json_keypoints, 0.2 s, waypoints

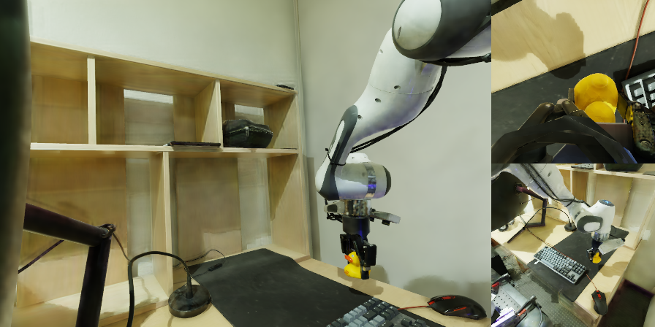R 565 -282 81, 2 2 -100, -89 45 0, 58. Camera 160 389 377, 82 -57 6, -57 -82 -5
{"arm": {"points": [563.2, -284.9, 200.9, 600.2, -299.3, 81.1, 530.2, -264.4, 80.7]}}

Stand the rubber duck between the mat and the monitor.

{"arm": {"points": [561.9, -246.4, 209.0, 577.9, -255.3, 88.9, 544.5, -236.3, 89.2]}}
